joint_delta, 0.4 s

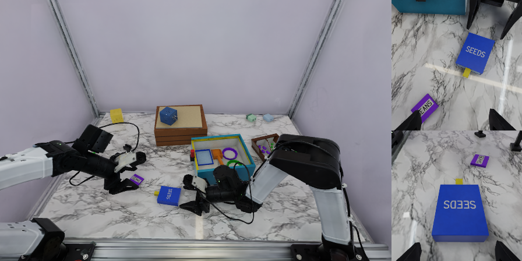R joints 59 120 40 55 -21 -8, 188 31 27, 13 91 -40, 99 -14 0, 72. L joints -30 63 39 -32 23 39, 204 203 121, 25 -59 -77, -96 -28 -10, 71. Camera -180 1 658, 76 -1 -64, 0 -100 1

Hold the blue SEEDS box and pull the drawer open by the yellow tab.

R509537549494511507499 L500500500500500500501
